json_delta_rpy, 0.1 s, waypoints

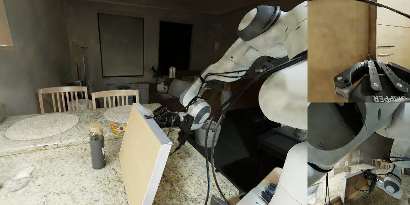R 474 95 198, 0 96 28, -7 -28 96, 4. Camera -4 403 443, 78 -55 -30, -57 -82 2

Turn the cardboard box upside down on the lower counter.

{"arm": {"position": {"x": 0.0, "y": -0.3, "z": 2.7}, "rotation": {"roll": -0.5, "pitch": -0.1, "yaw": -0.3}, "grip": 0.01}}
